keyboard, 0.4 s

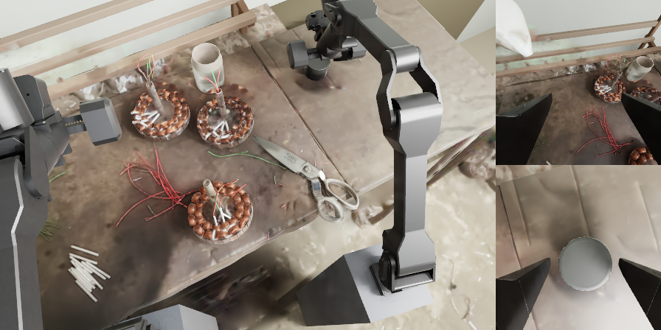R 180 717 631, -8 93 35, 98 0 21, 86. L -297 476 302, -22 63 74, 96 1 28, 86. Camera 763, 0 91 42, 100 0 0

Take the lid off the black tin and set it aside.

R> x32
